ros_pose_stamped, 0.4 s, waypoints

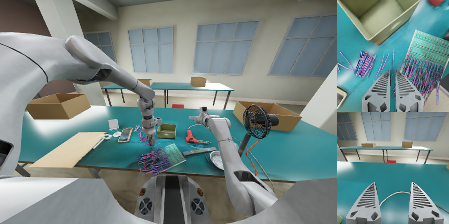R 513 -233 124, 90 0 -43, 0 -100 0, 119. L 263 152 34, 0 0 -100, -72 -69 0, 15. Base. Camera -244 24 572, 89 0 -46, 0 -100 0
right_pose: {position: {x: 0.5131, y: -0.2333, z: 0.1243}, orientation: {x: -0.847, y: 0.003, z: -0.532, w: 0.000}}
right_gripper: {position: 0.1192}
left_pose: {position: {x: 0.2632, y: 0.1519, z: 0.0338}, orientation: {x: -0.919, y: 0.394, z: 0.000, w: 0.000}}
left_gripper: {position: 0.0149}
base: {forward: 0.0000, left: 0.0000, turn_left: 0.000}

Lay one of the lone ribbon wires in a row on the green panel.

left_pose: {position: {x: 0.2614, y: 0.1555, z: 0.0309}, orientation: {x: -0.919, y: 0.394, z: 0.003, w: 0.002}}
left_gripper: {position: 0.0160}
base: {forward: 0.0000, left: 0.0001, turn_left: 0.000}
